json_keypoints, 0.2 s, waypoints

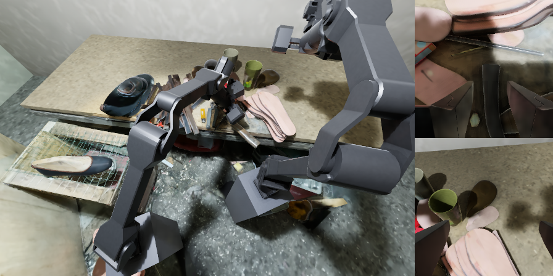R 288 -438 280, 61 -45 -65, -60 -80 0, 85. L 323 -262 41, 1 -56 -83, -100 -3 1, 32. Camera -54 6 555, 48 -19 -86, -37 -93 0
{"right": {"points": [215.3, -383.8, 357.9, 319.5, -396.4, 279.5, 256.5, -480.3, 279.5]}, "left": {"points": [321.7, -195.3, 140.8, 296.8, -263.2, 41.6, 348.8, -261.6, 41.1]}}

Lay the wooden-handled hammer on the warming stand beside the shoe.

{"right": {"points": [215.2, -384.0, 358.0, 319.6, -396.1, 279.6, 256.4, -480.7, 279.5]}, "left": {"points": [321.2, -197.0, 121.6, 296.2, -265.6, 22.8, 348.5, -263.9, 22.2]}}
